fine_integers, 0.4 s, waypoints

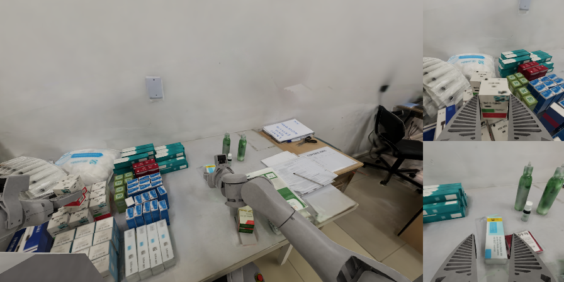R 385 -2 69, 82 16 -55, 19 -98 0, 77. L 160 485 166, 85 6 -52, 7 -100 0, 60. Base. Camera -237 25 613, 86 -2 -51, -1 -100 2
38469,-167,6950,-26805,-2554,-14406,7713,16041,48473,16633,-27102,-1035,-15184,5964,0,0,0

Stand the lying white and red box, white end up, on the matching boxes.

38725,-394,6144,-26877,-2491,-14342,7645,16249,48319,16403,-27074,-958,-15249,5600,-14,-32,5
